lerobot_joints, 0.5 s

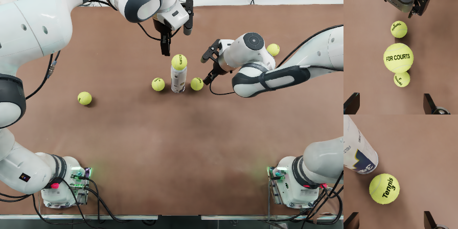R joints -11 16 46 -137 -20 165 0, 441 -157 131, 16 26 -95, 79 -61 -3, 84. L joints -29 17 -21 -89 5 109 42, 451 41 350, 2 -6 -100, -100 6 -2, 85. Camera -72 20 1047, 32 1 -95, 0 -100 -1
{"right_j1.pos": -11.3, "right_j2.pos": 15.9, "right_j3.pos": 46.4, "right_j4.pos": -136.8, "right_j5.pos": -20.4, "right_j6.pos": 164.9, "right_j7.pos": -0.1, "right_grip.pos": 99, "left_j1.pos": -29.5, "left_j2.pos": 16.8, "left_j3.pos": -21.0, "left_j4.pos": -89.3, "left_j5.pos": 5.2, "left_j6.pos": 109.2, "left_j7.pos": 42.3, "left_grip.pos": 99}

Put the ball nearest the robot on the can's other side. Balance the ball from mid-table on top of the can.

{"right_j1.pos": -18.1, "right_j2.pos": 8.3, "right_j3.pos": 53.1, "right_j4.pos": -139.9, "right_j5.pos": -12.3, "right_j6.pos": 159.1, "right_j7.pos": -3.7, "right_grip.pos": 100, "left_j1.pos": -27.2, "left_j2.pos": 13.8, "left_j3.pos": -21.4, "left_j4.pos": -91.1, "left_j5.pos": 1.7, "left_j6.pos": 107.9, "left_j7.pos": 46.1, "left_grip.pos": 100}
